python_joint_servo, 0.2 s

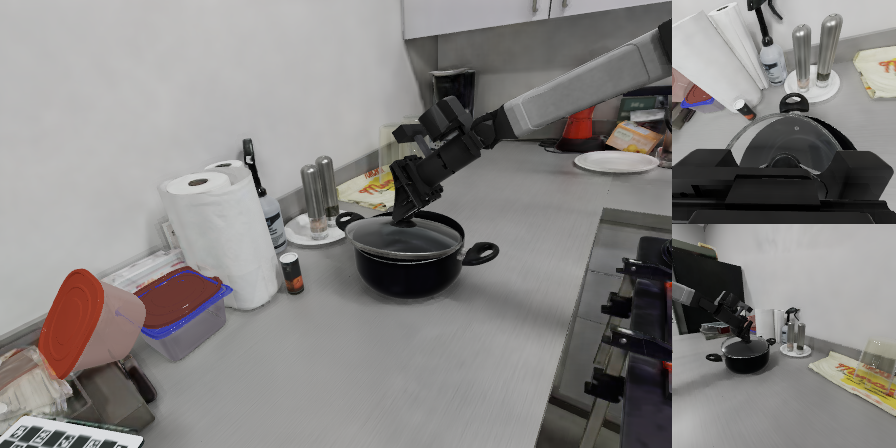R joints -2 129 101 -11 -10 7, 593 14 156, 78 14 -61, 2 -98 -20, 47. Camera 249 592 483, 61 -65 -44, -77 -63 -13
arm.servo_j([-0.035, 2.244, 1.769, -0.191, -0.171, 0.129])
arm.gripper.move(0.047)

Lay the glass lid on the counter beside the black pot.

arm.servo_j([-0.037, 2.243, 1.778, -0.199, -0.174, 0.127])
arm.gripper.move(0.001)
